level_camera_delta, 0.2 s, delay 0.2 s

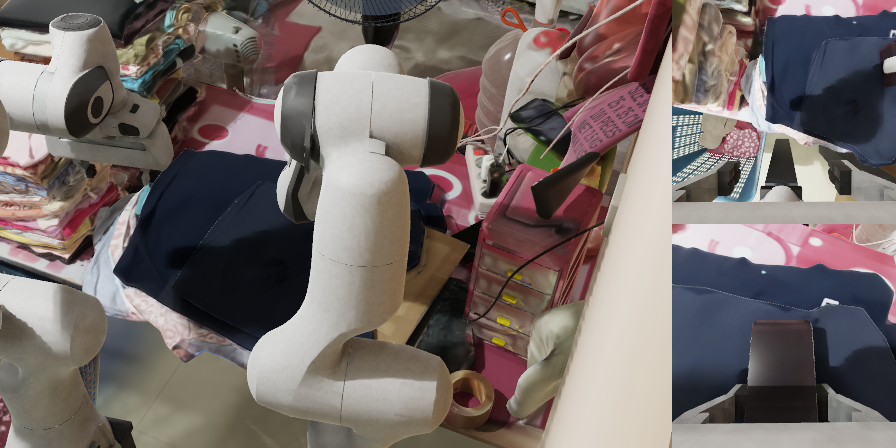R 23 1122 1125, -1 98 21, 100 0 4, 48. L -357 915 1007, 1 100 -1, 98 -1 -20, 78. Camera 1228, 0 72 70, 100 0 0

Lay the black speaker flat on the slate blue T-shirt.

R500500500500500500523
